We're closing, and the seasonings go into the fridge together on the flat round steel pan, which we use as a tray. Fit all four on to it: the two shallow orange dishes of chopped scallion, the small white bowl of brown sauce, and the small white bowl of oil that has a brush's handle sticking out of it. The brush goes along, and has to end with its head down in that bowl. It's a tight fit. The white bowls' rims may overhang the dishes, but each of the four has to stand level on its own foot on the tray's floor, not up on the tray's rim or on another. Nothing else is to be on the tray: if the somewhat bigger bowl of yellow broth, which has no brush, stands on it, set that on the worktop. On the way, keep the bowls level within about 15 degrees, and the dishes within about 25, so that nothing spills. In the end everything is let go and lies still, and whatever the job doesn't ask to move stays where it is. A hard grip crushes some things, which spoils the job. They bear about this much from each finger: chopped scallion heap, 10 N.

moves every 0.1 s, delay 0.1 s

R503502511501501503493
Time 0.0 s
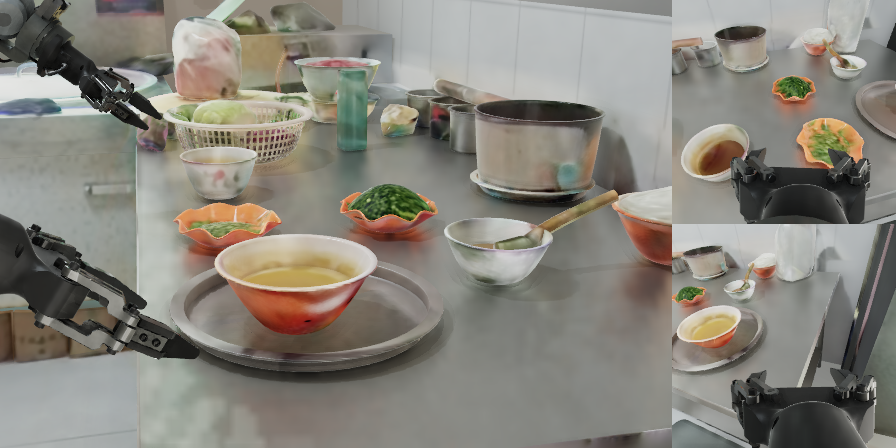C518 R473566388565558549558504418090e345544392 L428565578581559497496499400089e288520546

R506505522503502506494
R509506532504502507485e499492487
R511506535504502508488e484455448
R506508535502501510492
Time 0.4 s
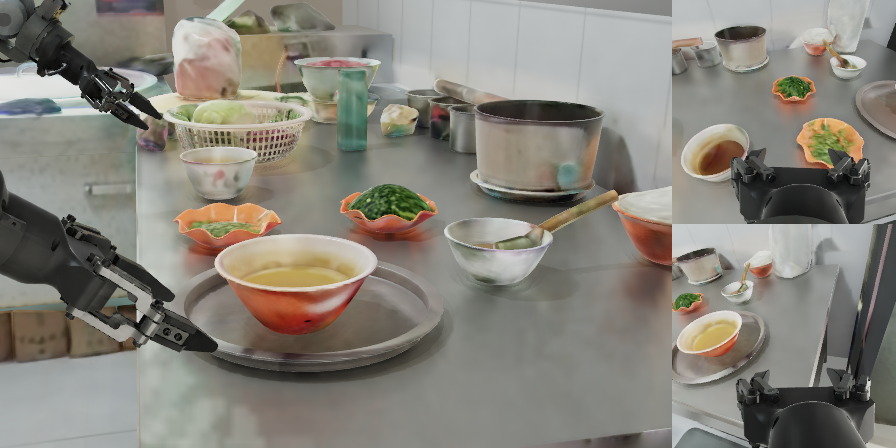C518 R477567396564560549552513416079e345540388 L428565578581559497496499400089e288520546

R500515535501499512488
R499518537501499513489
R503513536502500511492e532449448
R503511536502499510488e539459457
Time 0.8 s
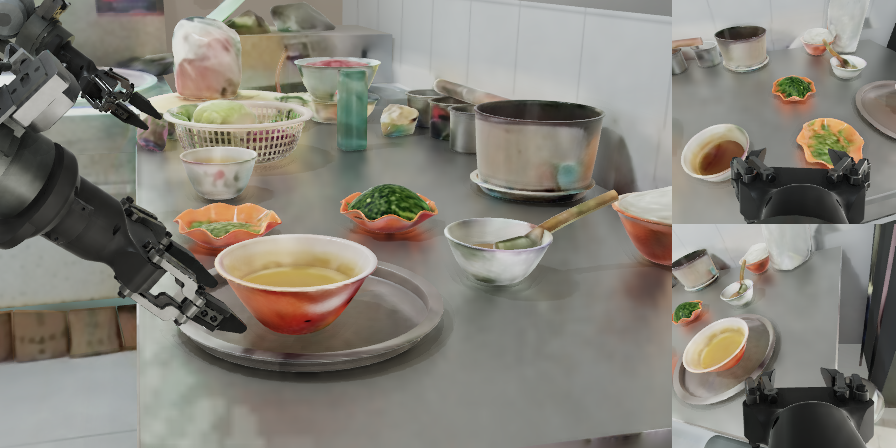C518 R480570409558565549546524414065e345516362 L428565578581559497496499400089e288520546

R505510537502499510489
R506509536502500509492
R508506536503501508488e546488480
R509506537504501509489e550489482
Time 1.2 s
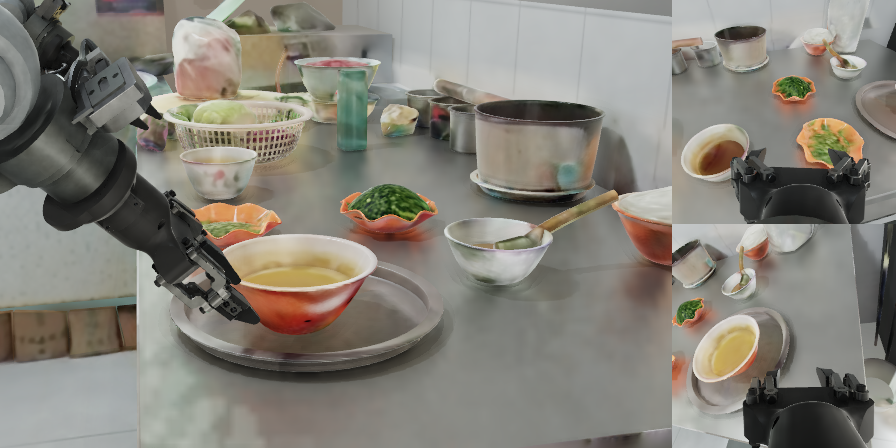C518 R482574423550571551539534414052e361507350 L428565578581559497496499400089e288520546

R508506535503500508492
R511506534503501508487
R512506534503502508489e561475487
R512504530502501507493e566460487
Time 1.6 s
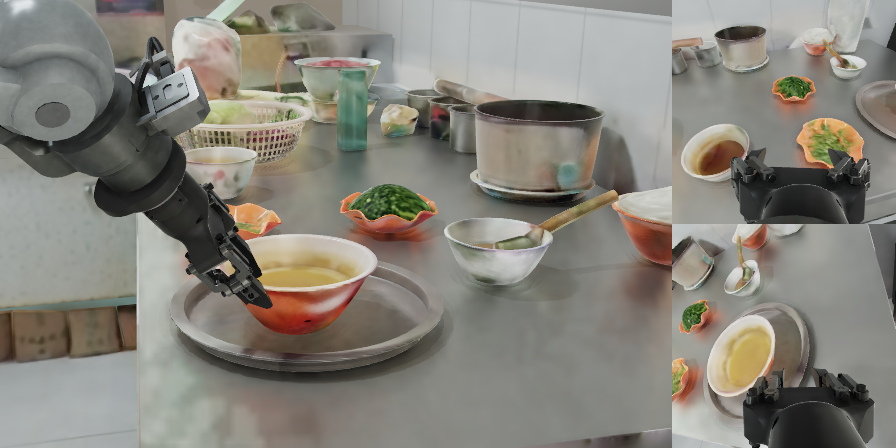C518 R485577437542573554530545416038e379503345 L428565578581559497496499400089e288520546

R505505516499499505500
R505504512500500503489
R506504514501501504489e549454500
R506504513500500504492e535478502
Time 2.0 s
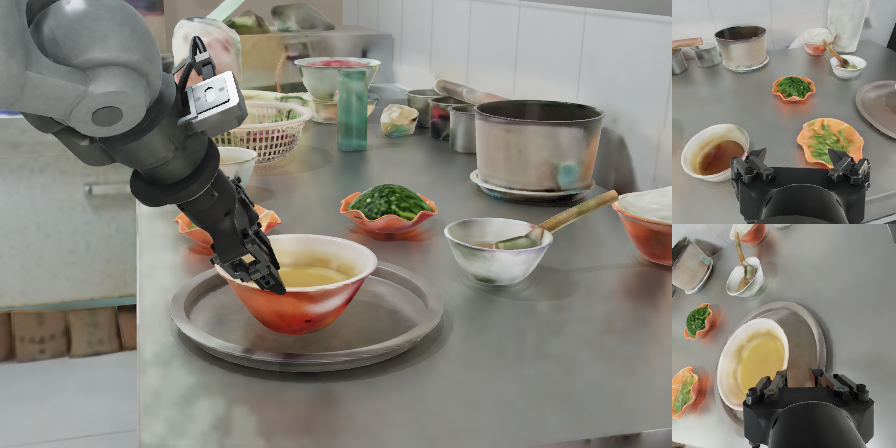C518 R488579448537574557523552418025e398493343 L428565578581559497496499400089e288520546

R505504506498499502500
R508498511502501501500
R506498510e492536506
R506498508502501501500e492532506
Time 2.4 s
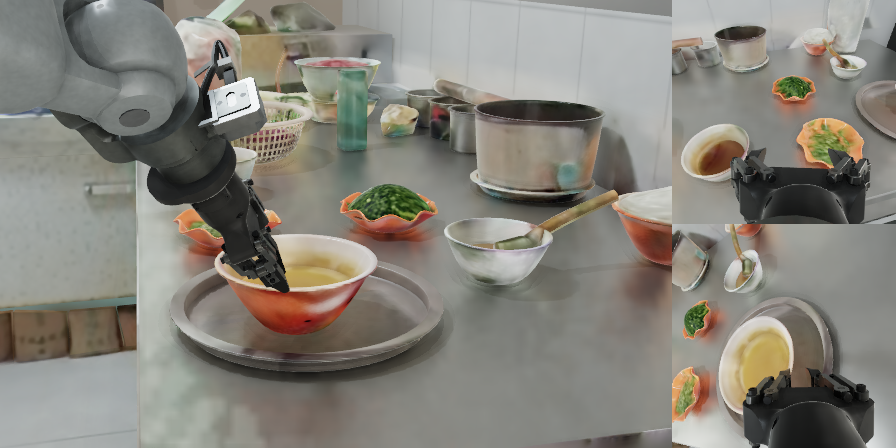C518 R488581450534576555523550417024e403494344 L428565578581559497496499400089e288520546

R505498508502502501500
R505499507
R502500507501501501500
R502500506
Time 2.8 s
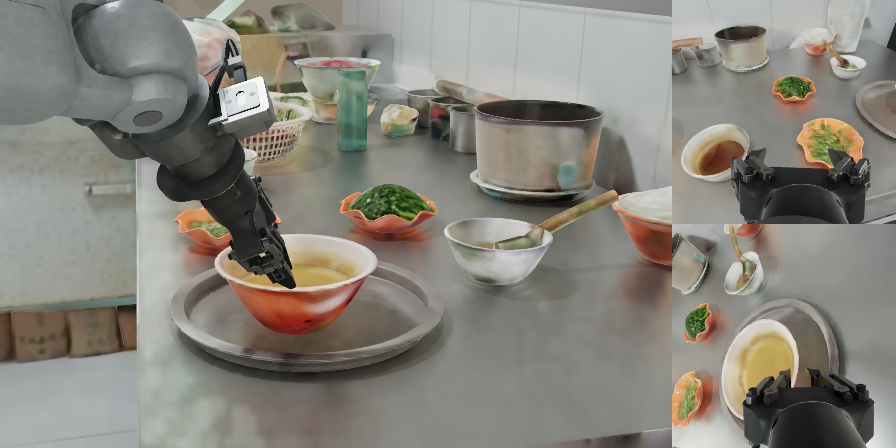C518 R490581452534576556521552417024e402502346 L428565578581559497496499400089e288520546

R502500504501500501500e497515505
R501501502e497512504
R503499501
R502499500
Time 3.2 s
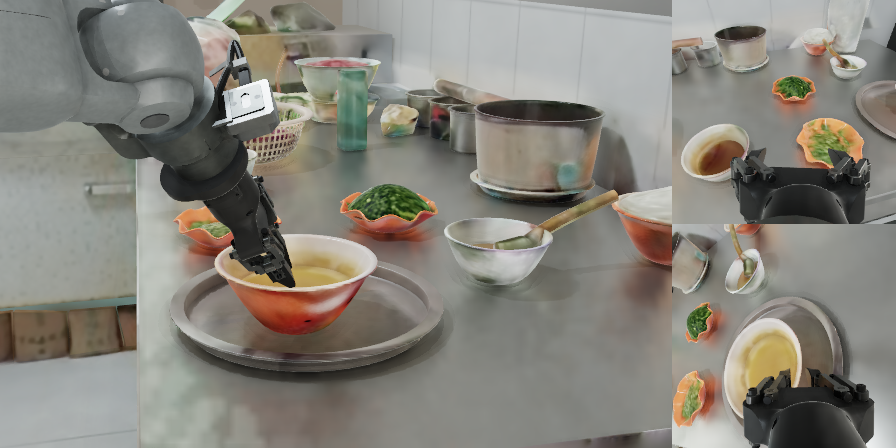C518 R490581453532576556520553417024e401506347 L428565578581559497496499400089e288520546

R502499500
hold
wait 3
R505508504
R509515508
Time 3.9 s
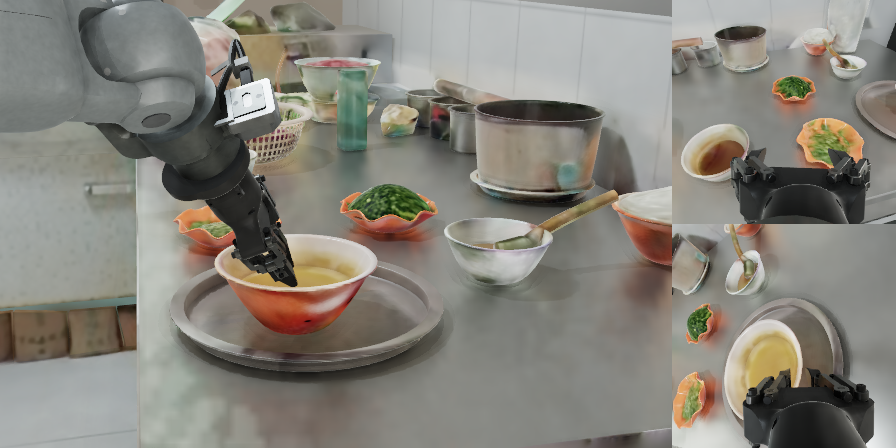C518 R491581453533576556520552417024e402508348 L428565578581559497496499400089e288520546

R510520514
R510520517e499542522
R505512513e496533517
R503506512
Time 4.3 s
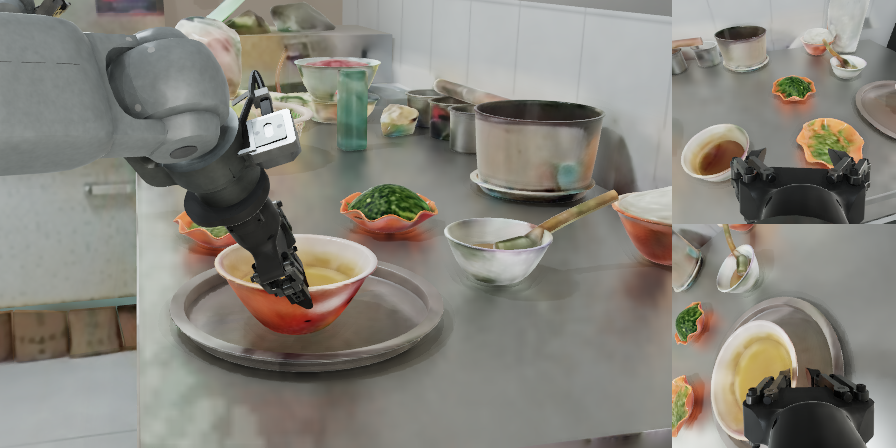C518 R494589457533577556520552417024e403519353 L428565578581559497496499400089e288520546

R505506508
R502506505501500500476
R499503503501500500476
R499501501500500500486e498504502
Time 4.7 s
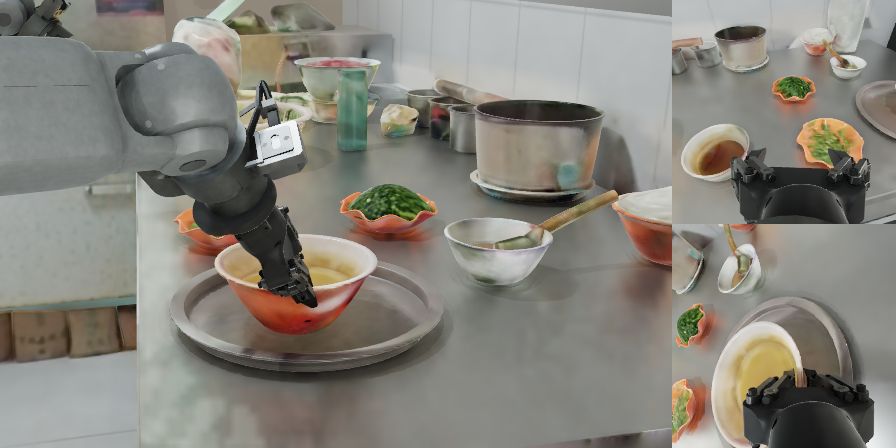C518 R495590460533575557520553418008e402524356 L428565578581559497496499400089e288520546

Re498504502
hold
hold
R499498500
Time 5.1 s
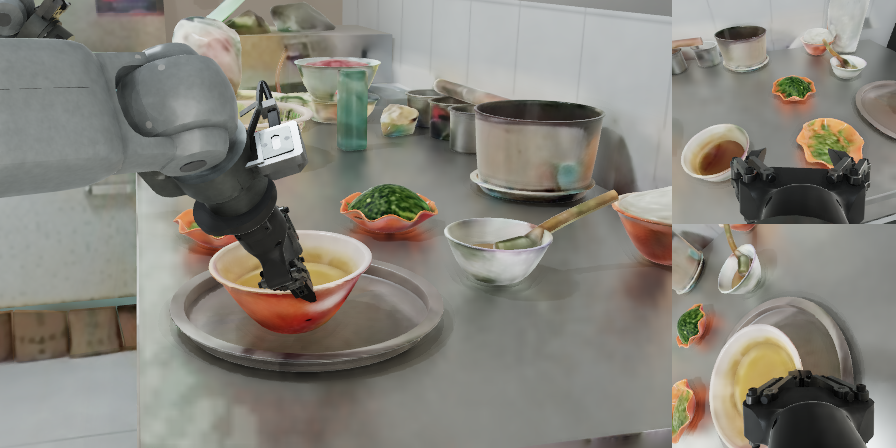C518 R496590460533575557520553418003e402525357 L428565578581559497496499400089e288520546

R499495500
R499486500
R500478501
R503474502
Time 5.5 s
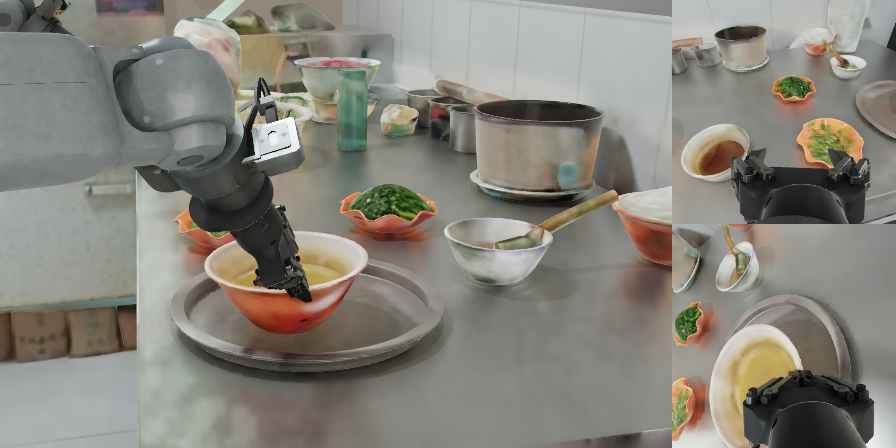C518 R494589459532577556519552417003e402524356 L428565578581559497496499400089e288520546

R504476502
R504484502
R503490503
R502493503
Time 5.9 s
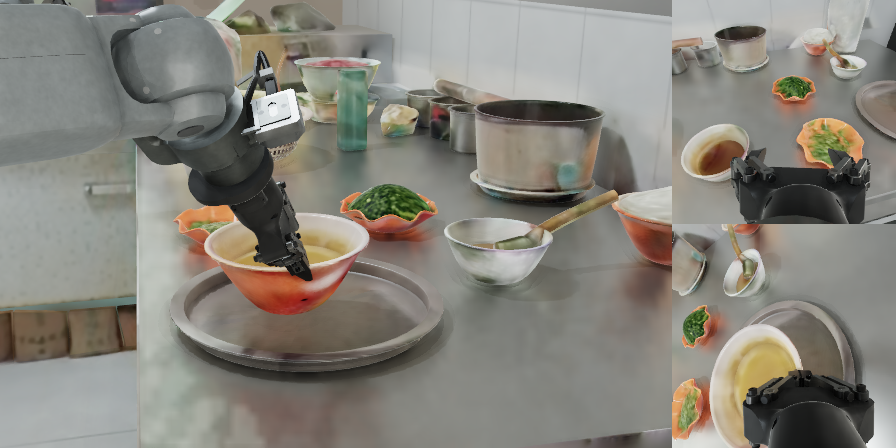C518 R495584459533577556519552417003e403522355 L428565578581559497496499400089e288520546

R502493503
R502493503
R502494503
R502495502
R501497501
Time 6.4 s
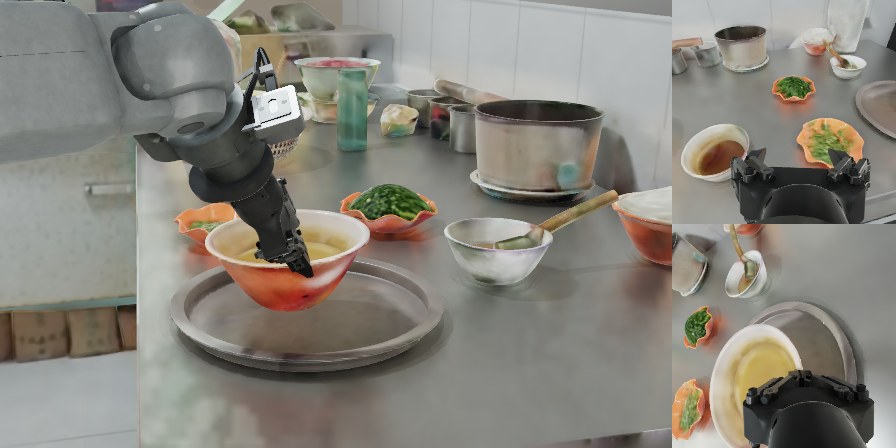C518 R495583459533576556520552417003e403522355 L428565578581559497496499400089e288520546

R501498501
hold
hold
hold
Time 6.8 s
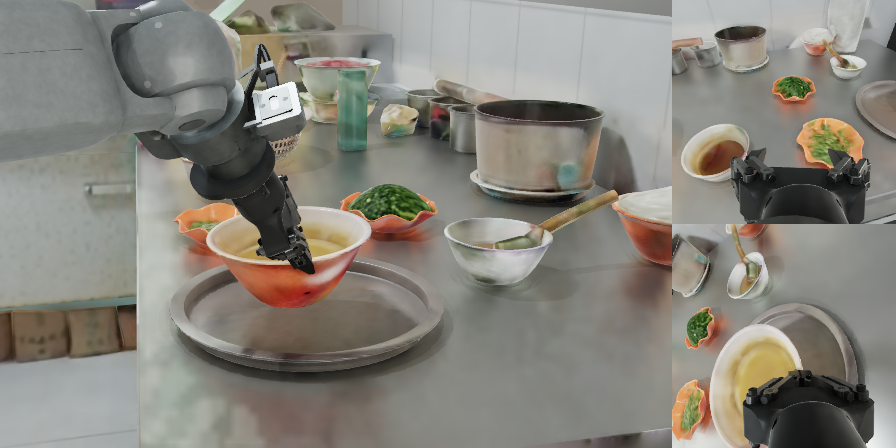C518 R495582460533576556520553417003e403522355 L428565578581559497496499400089e288520546

hold
R508500496500503501498
R516500492500505501498
R527500487499509500498
R533500486500511500498
R526499490500508500498
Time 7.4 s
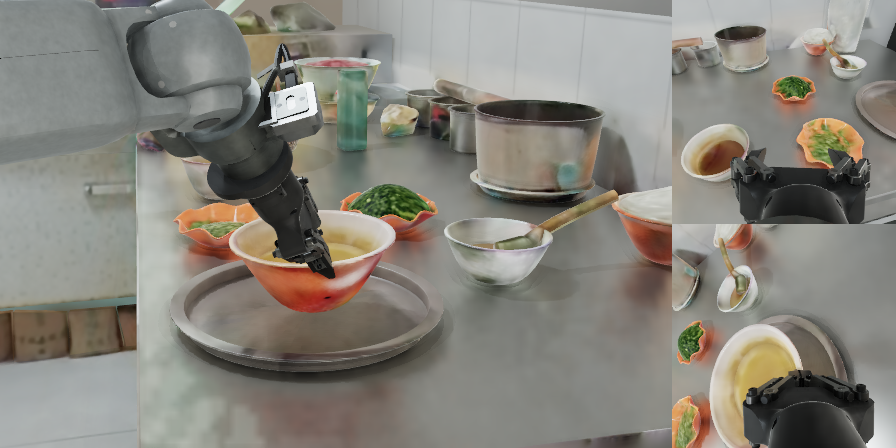C518 R504582455538577552511552415003e406524357 L428565578581559497496499400089e288520546

R526500490500508501498
R530500487500509501498
R532499486500509500498
R531499487500510501498e509517517
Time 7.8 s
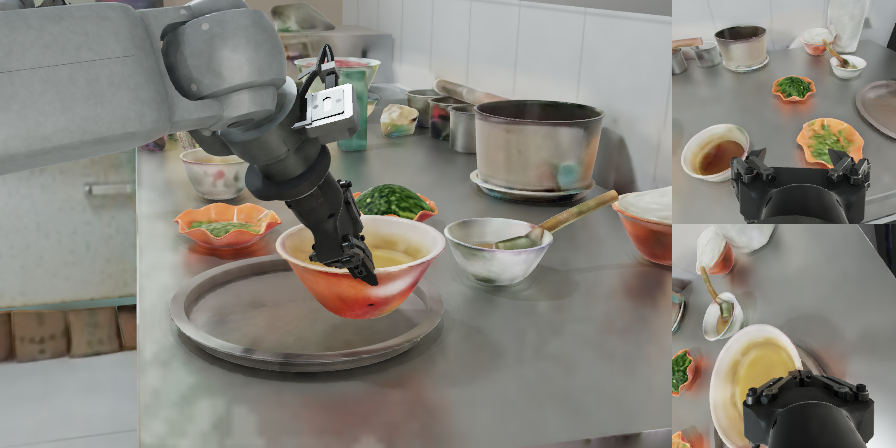C518 R515582450543577547501552414003e409528361 L428565578581559497496499400089e288520546

R533500487500511501498e510520521
R532498489501510500498
R533497488501510500498
R534499485500510501498
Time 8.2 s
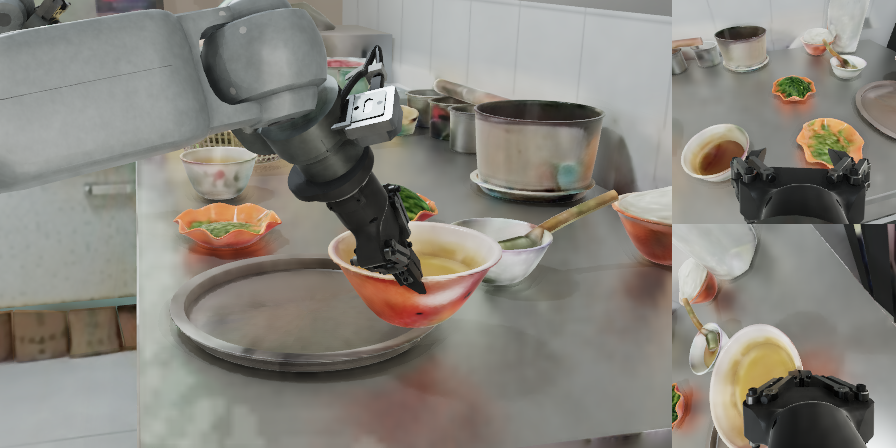C518 R526582445547578541489551415003e413532367 L428565578581559497496499400089e288520546

R531499487500509501498e514515522
R531500488501509501498e513517525
R534501489501511500498
R531501488500510500498
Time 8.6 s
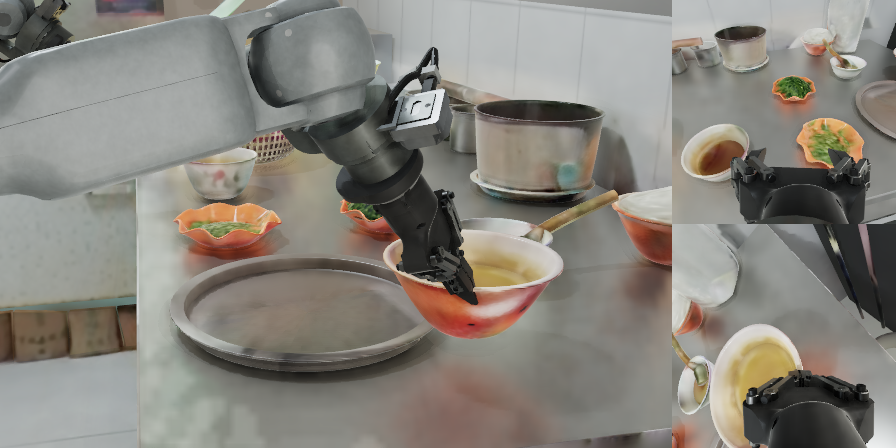C518 R540582438552579533475551417003e419537375 L428565578581559497496499400089e288520546

R527504490500508501498
R524508491500507501498e512511523
R521508491500507500498e509512524
R511504499502504500498
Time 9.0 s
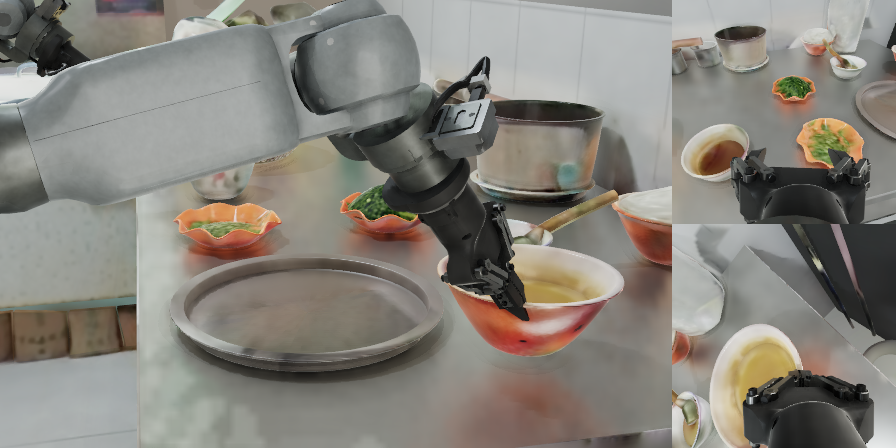C518 R549584434555579527468550420003e424539381 L428565578581559497496499400089e288520546

R508506500501502500498
R508508497500502500498
R507510496500503501498
R505508499e502507512
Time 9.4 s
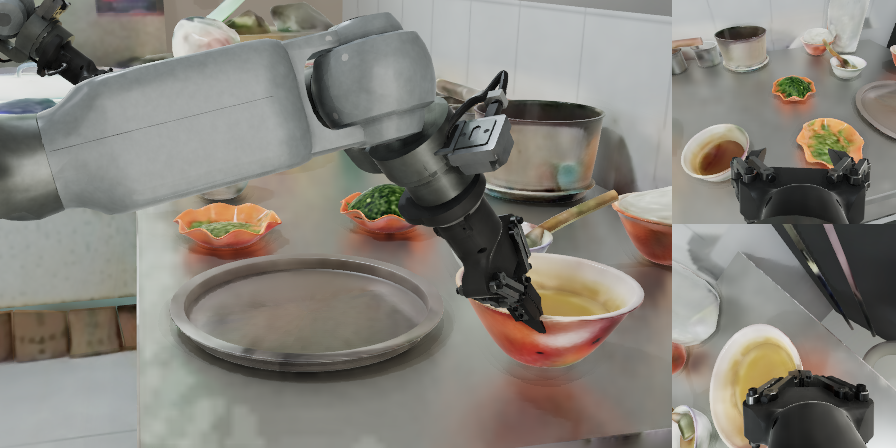C518 R552587432555579526464551421003e425541385 L428565578581559497496499400089e288520546

R503507500e500507511
R501506502
R500507501
R500507500
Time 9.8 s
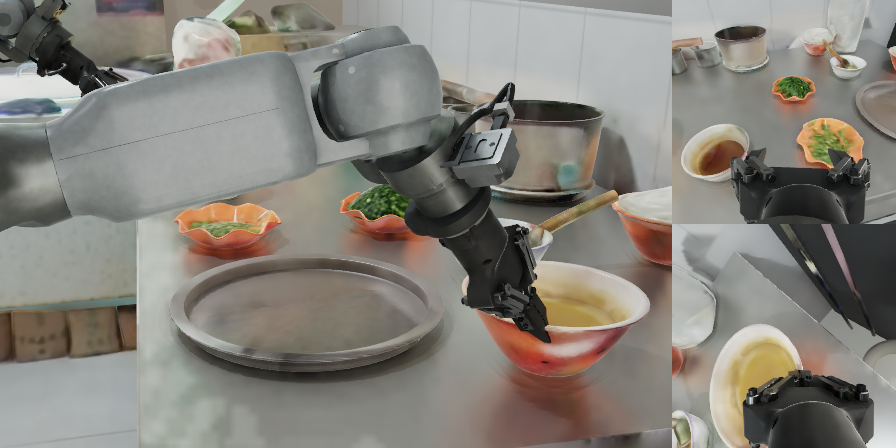C518 R553589432556579526464551422003e425543387 L428565578581559497496499400089e288520546

R499506500
R499506500
R499506500
R499505500
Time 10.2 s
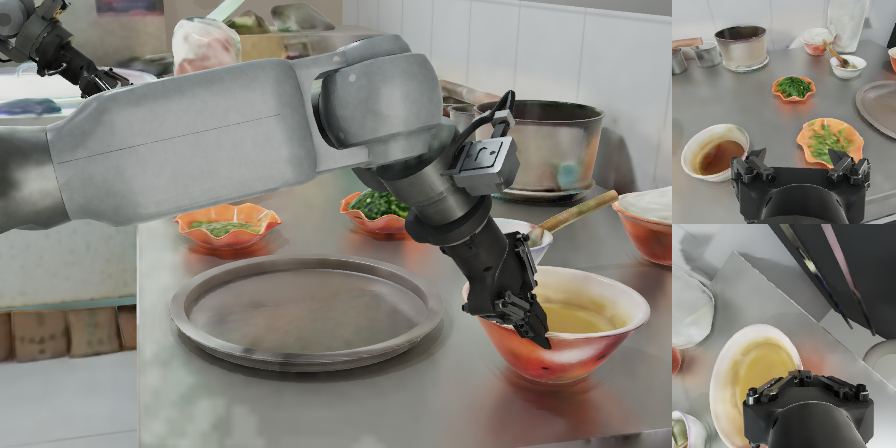C518 R553591432556579526464551422003e425543388 L428565578581559497496499400089e288520546

R499503501
R499503500e499503504
R499503500
R499502500
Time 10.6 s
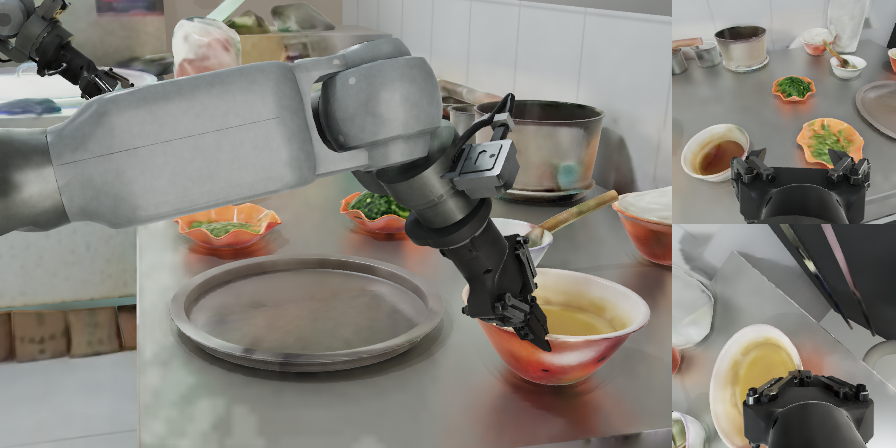C518 R553591432556579526464551422003e425544388 L428565578581559497496499400089e288520546

R499502500
R499502500
R499502500
R499502500
R499502500
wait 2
R499501500500500500518 L502506508503502502489
R499501500500500500518 L505511517506504503489
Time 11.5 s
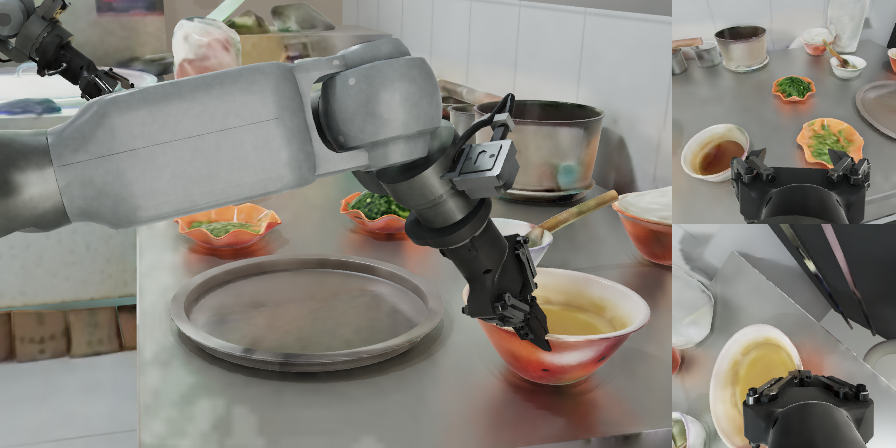C518 R553591433556579526463551422005e425544388 L429566579580560497495501400087e289519549

R499501499499500500514 L507517525509505505472
L507521528510506505478e510489546
L506517523508505504486e508486541
R497494498 L504520524508505506477
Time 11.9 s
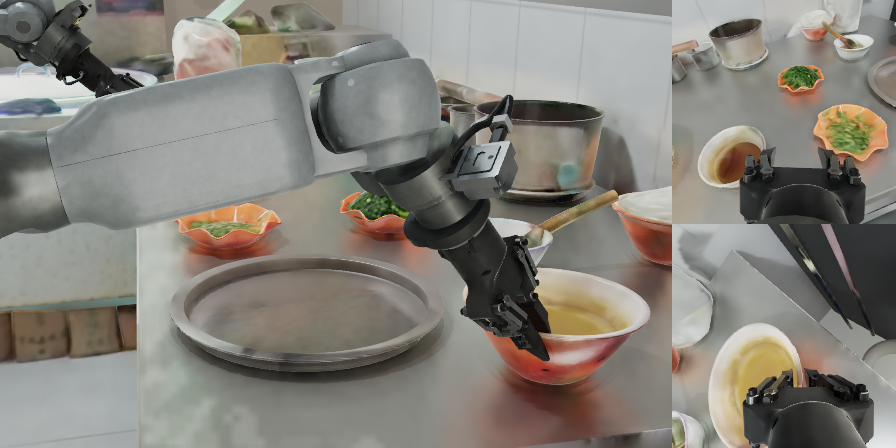C518 R553592433556579525463551422018e425544388 L431571588577564499488512401061e292518561

R493490497 L506521527510506506480
R494489495 L507517524509505504486
R491485492 L506517523508505505476
R487480491 L507519527510506506479e517486536
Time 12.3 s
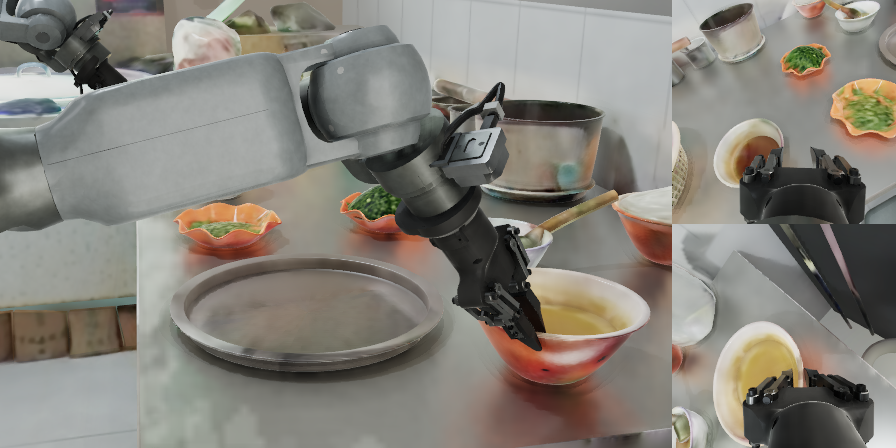C518 R550588432555579525463551422018e423544387 L434578597572570502479523405037e296514574

R489481491 L506517525509505505486e516485531
R492482493e496492484 L501511512504503503500
R494481494e499490484 L499505502
R494473492499500499505
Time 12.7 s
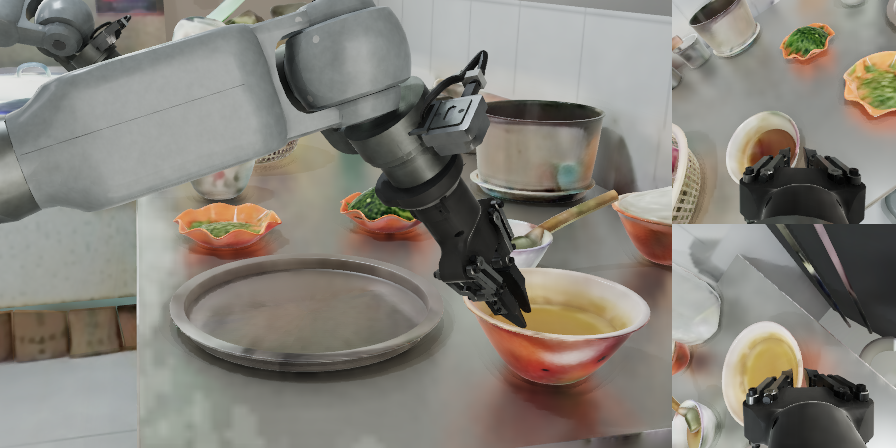C518 R546581431555579526463551422018e421543383 L436583605568573504473531409020e301510583

R493467493500500499505
R496473494
R497477494e503486485
R496478495e504484483 Le500492505
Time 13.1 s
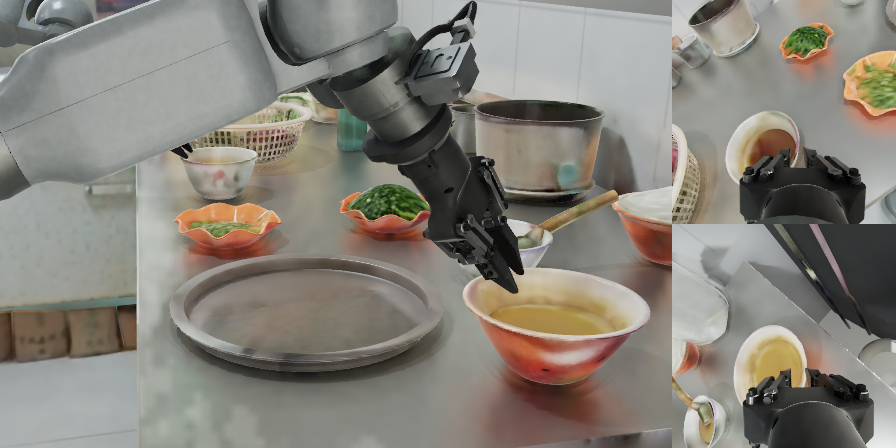C518 R543571429555579527463552423023e421539378 L436583604568573504472531409020e301510584

R497478493 Le500491506
R498483495
R499486496
R500488496e503488489
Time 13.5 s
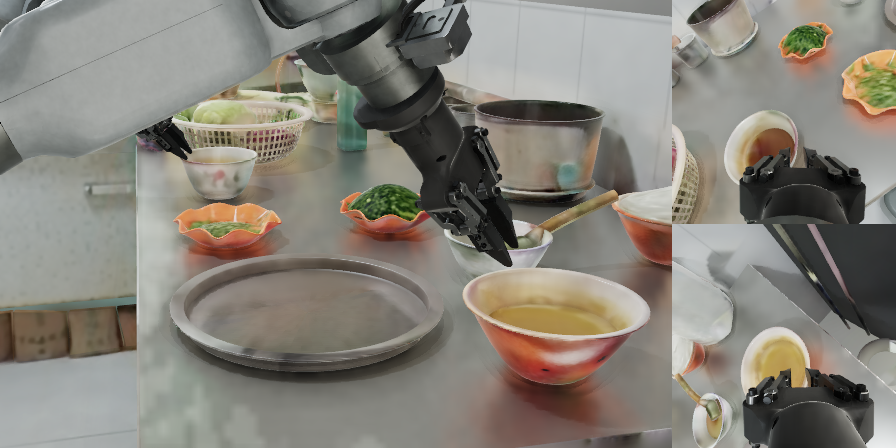C518 R541564428555579526464551422023e422535374 L435584604568573504472531409020e301509585

R500489497e503487488
R499492496
R499493497 Le501491506
R499494498 Le501490506
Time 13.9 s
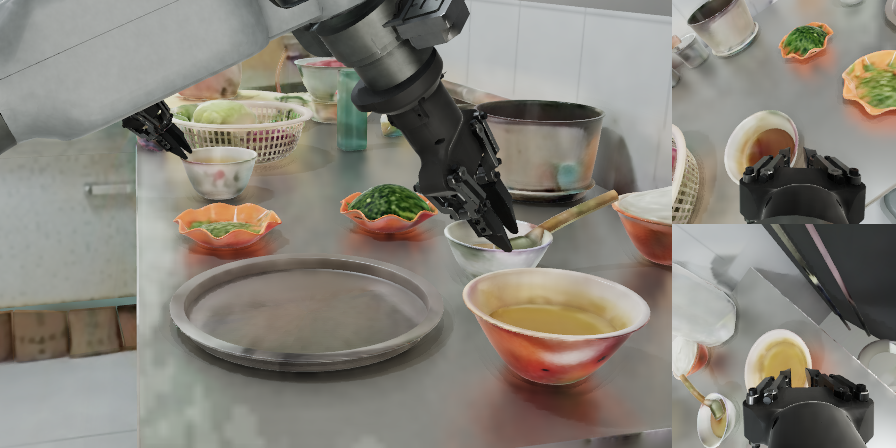C518 R541562428556579526464551422023e423533372 L436583604568573504473531409020e301508585

R500493498
R500492497
R501494497e502492494
R501496497e502493494
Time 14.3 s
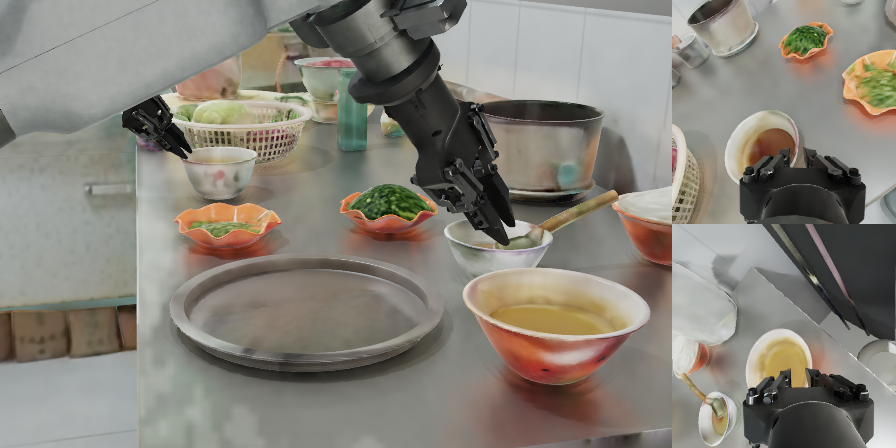C518 R540560428556579526464552422023e423532371 L436584604568573504472531409020e301506586

R501498497
hold
hold
hold
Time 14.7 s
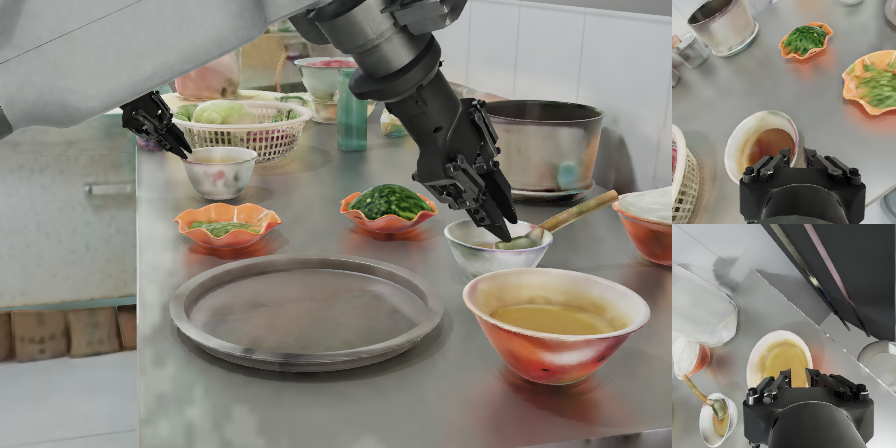C518 R541559427556579526464551422023e423531370 L436584604568573504472531409020e302506587

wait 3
L505506501
L509512502
L514518501
L517520501
L514516500
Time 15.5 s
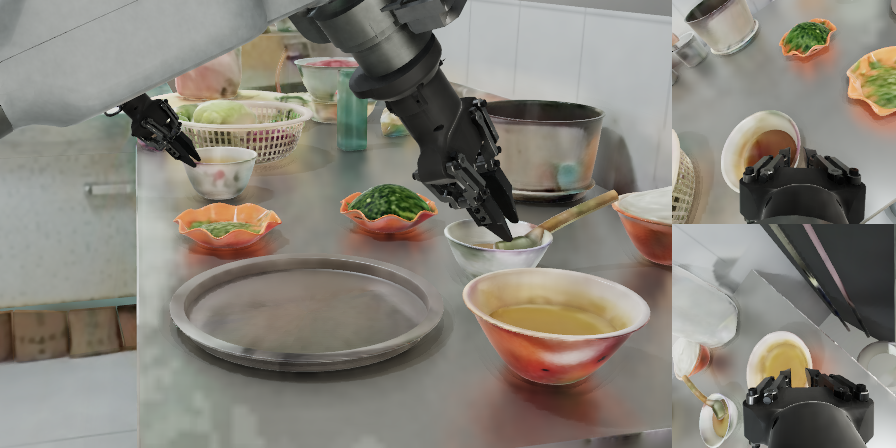C518 R541559427556579526464551422023e423530370 L440588605568573504472531409020e306508590

L509512500
L504507499499500500480e506498506
L501503499499500500480e503496505
L499502499500500500489
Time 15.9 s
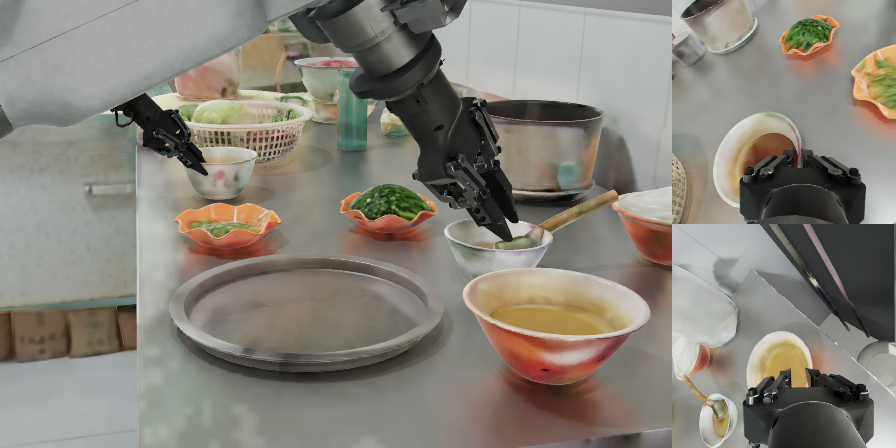C518 R541559427556579526464551422023e423530370 L444592605568573504473530409005e310509593

L499502499
L499502499
L499502499
L499499499
L499496499
L499487500
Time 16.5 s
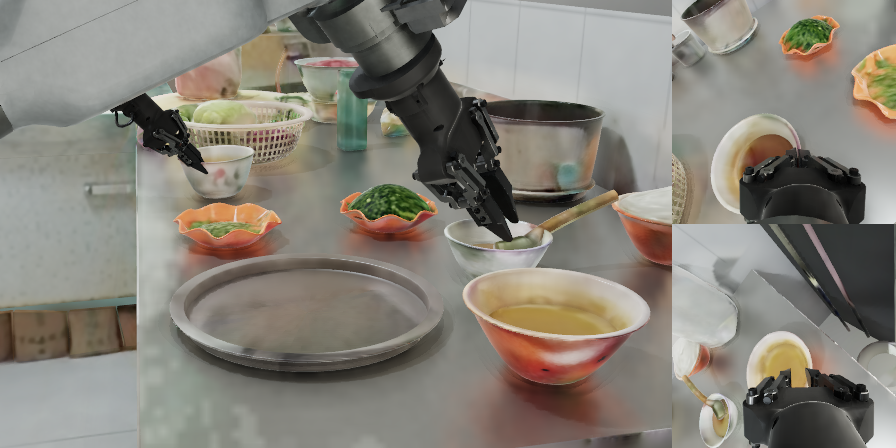C518 R541559427556579526464551422023e423530370 L443592605568573504473530409005e310508593

L501478500
L504475501e498488504
L505478500e499488505
L504487500
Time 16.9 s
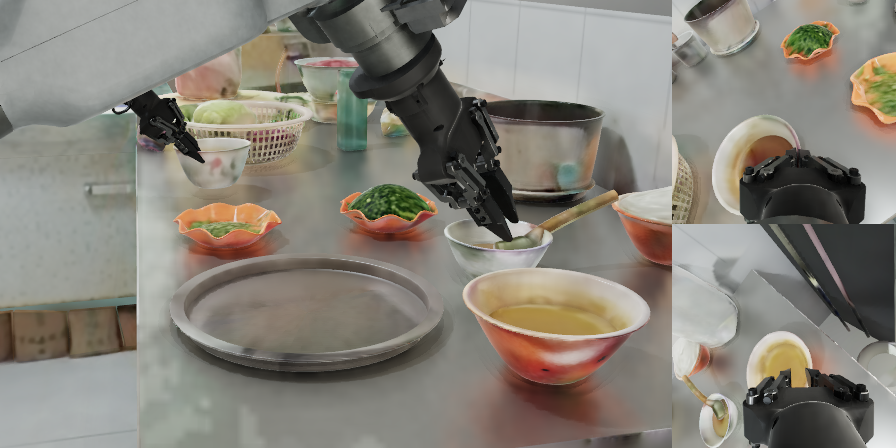C518 R541559427556579526464551422023e423530370 L442586605568574504473529408005e308506593

L504493500
L503496500
L503496500
L503496501
L503496501
L502496500
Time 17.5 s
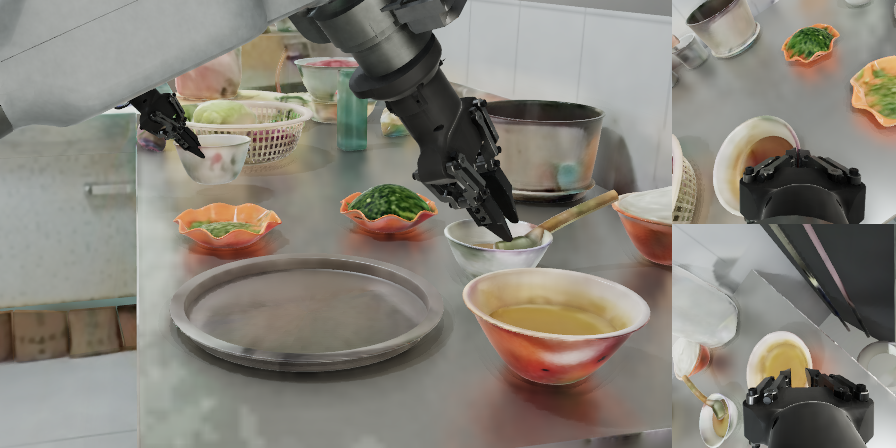C518 R541559427556579526464551422023e423530370 L443585605568573504473530409005e308505594

L502497500
hold
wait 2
L502498492500503500496
L504496483500506500496
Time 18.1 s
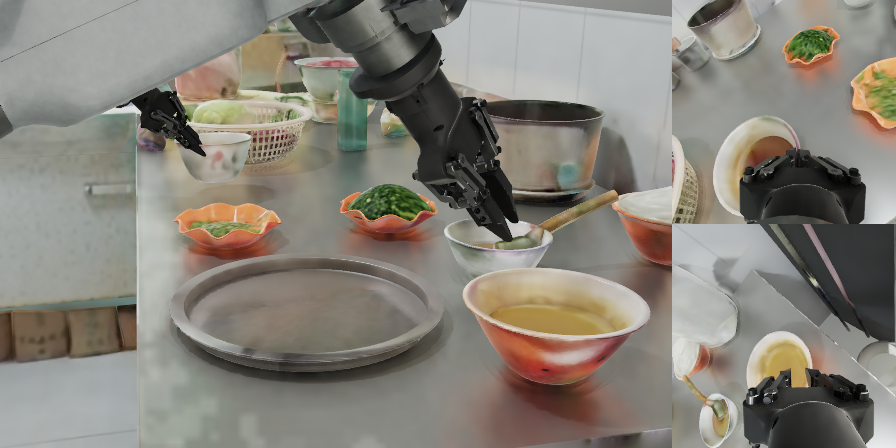C518 R541559427556579526464551422023e423530370 L443584605568573503472530409005e309504594

L506495470500509500496
L507495464500511500496
L505496469500509500496e508488511
L504496471500508500496e510486512
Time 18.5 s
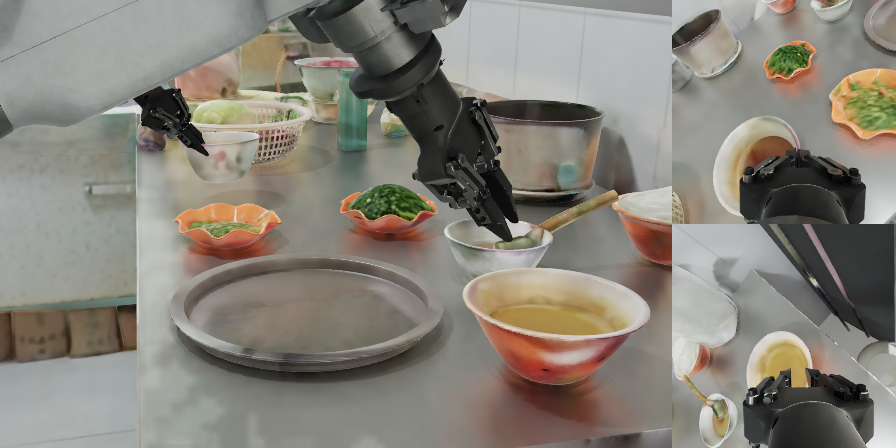C518 R541559427556579526464551422023e423530370 L446581595569572496462531413005e311502597

L504496466501510501496
L505495464500511501496
L506495465500511500496
L507495464500511500496
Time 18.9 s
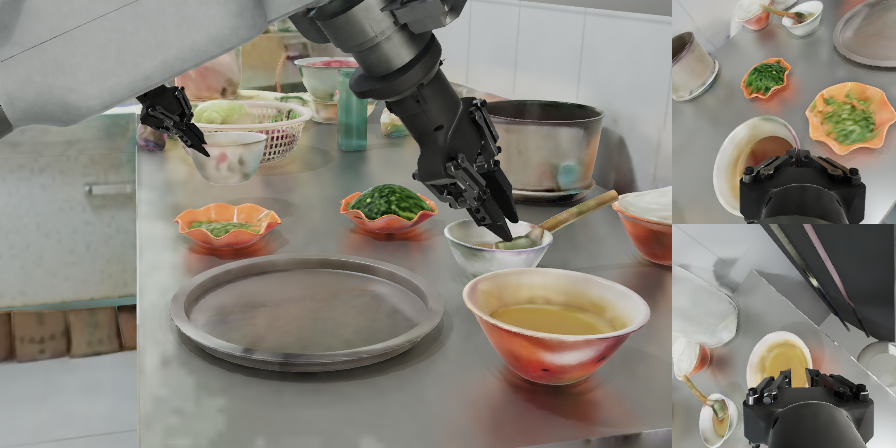C518 R541559427556579526464551422023e423530370 L449579582567573487450532419005e316497602

L506495465500510500496
L506494466500510500496
L506495464501511501496
L506495466501511500496e532477519
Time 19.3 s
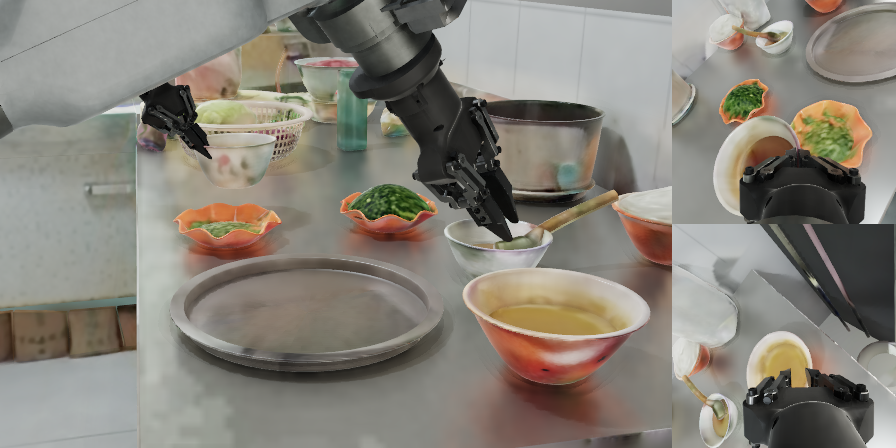C518 R541559427556579526464551422023e423530370 L452577569565573478439532427005e325492608

L505497466500511500496
L505500464500511501496
L504500467501510501496
L500503471503511502496
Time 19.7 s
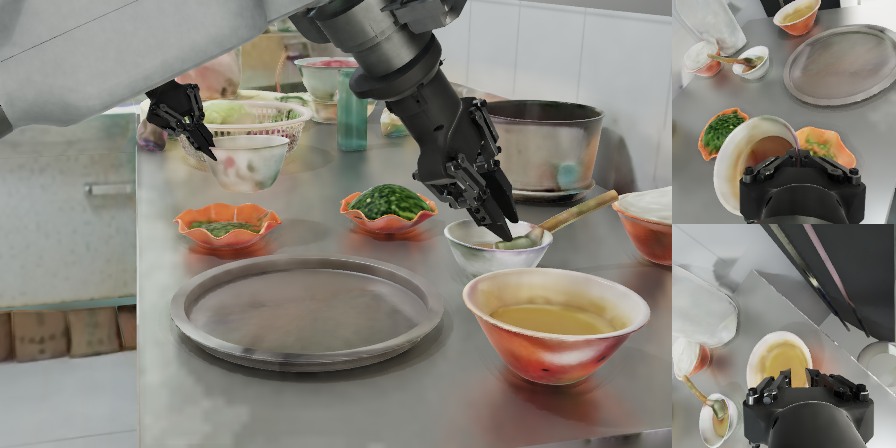C518 R541559427556579526464551422023e423530370 L456574554562572468430533437005e346474617

L501504464500511501496
L505501466500510500496
L505502467501510501496
L506502466501511500496
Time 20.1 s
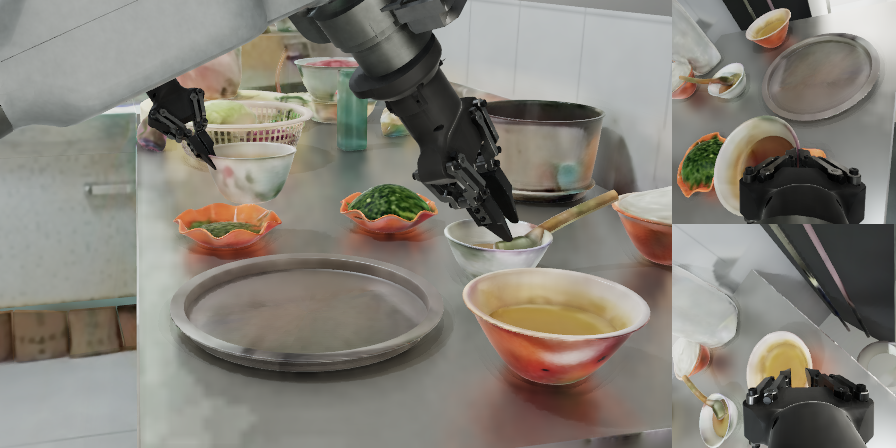C518 R541559427556579526464551422023e423530370 L457575541556573461421533449005e368461617

L507501469501510500496
L506504471501510501496
L507505468501511500496
L507505471500509500496e532503490
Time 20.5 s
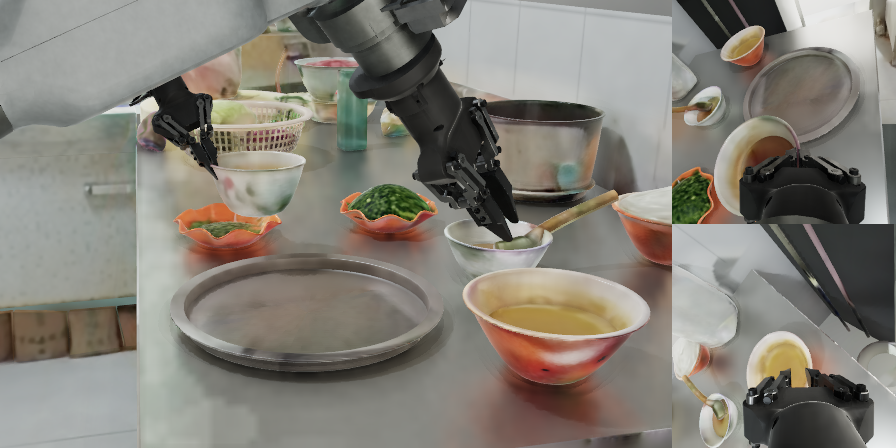C518 R541559427556579526464551422023e423530370 L461575526548574452413533464005e387459613

L507508471500509500496e532506489
L508511469501510500496
L506511471501510500496
L506513474501509500496
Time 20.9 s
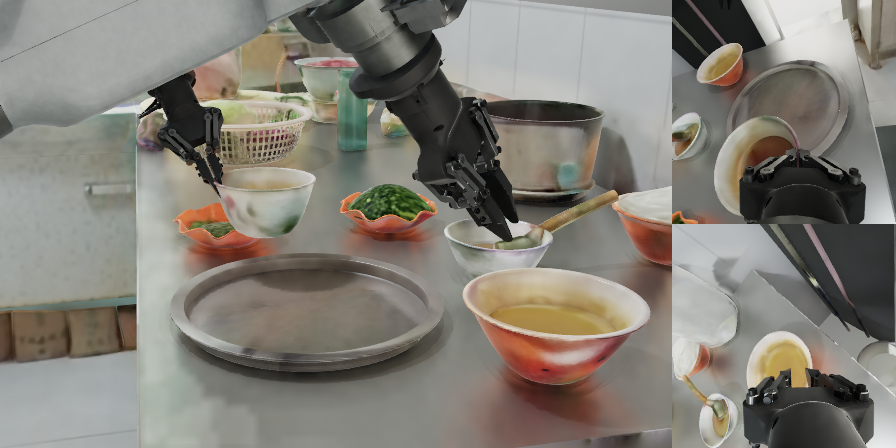C518 R541559427556579526464551422023e423530370 L463578513541574446409534476005e401460607

L506516478501508500496
L506515480500507500496
L504509491500504500496
L503509495501503500496
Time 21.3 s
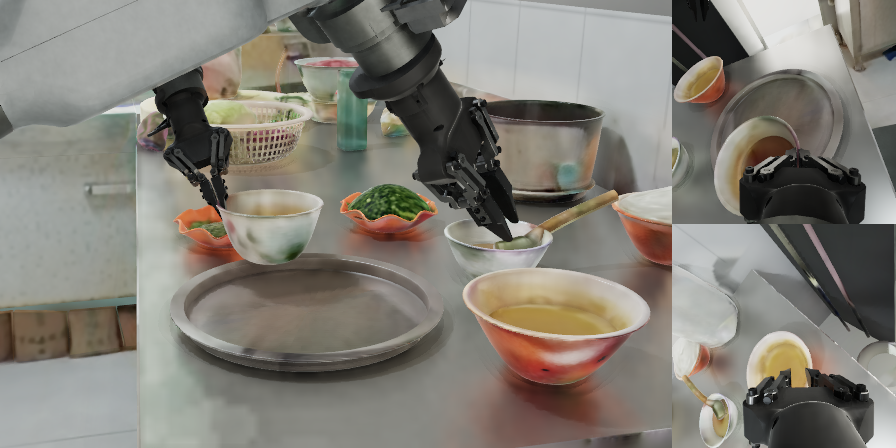C518 R541559427556579526464551422023e423530370 L465583505536574443407534485005e411463602

L502512495
L502512493500502500496e508511496
L502510495
L502506499
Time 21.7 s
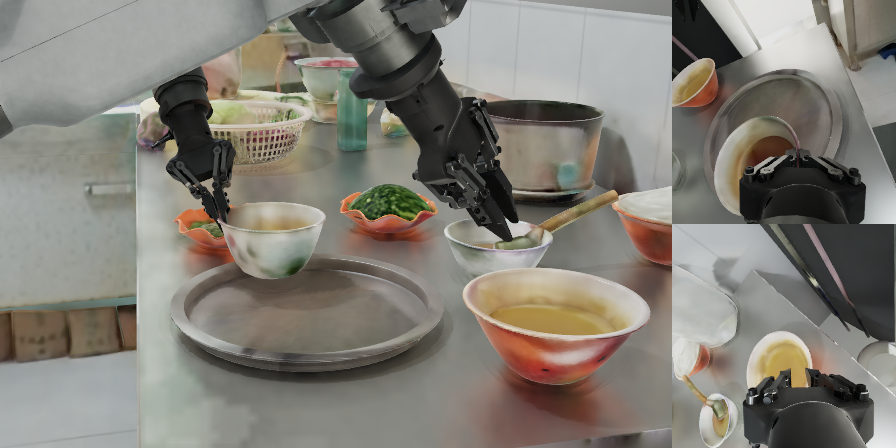C518 R541559427556579526464551422023e423530370 L465587502534574442407534488005e414466600

L501506501
L501506501
L501507501
L501507501
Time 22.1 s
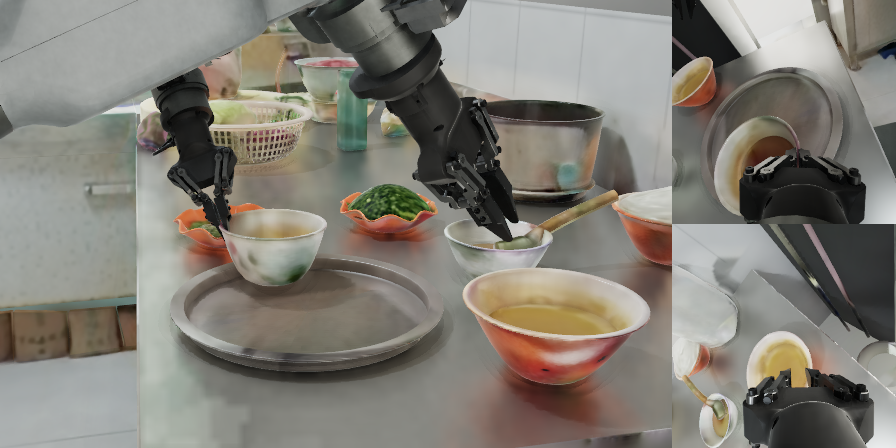C518 R541559427556579526464551422023e423530370 L465589502534574442407534488005e415468599

L501506502
L500505502
L500505501
L500504501
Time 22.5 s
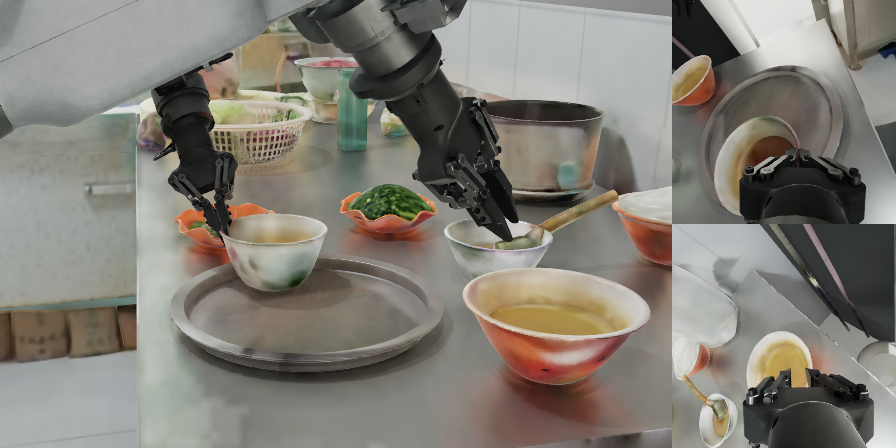C518 R541559427556579526464551422023e423530370 L466590502534574442407534488005e416469599

L500503502
L500503502
L500502502
L500502502
L500502502
L500502502
L499502502
L499502502
L499502501
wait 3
L500501501501501500514
L500501501501501500510
L500500501500500500507
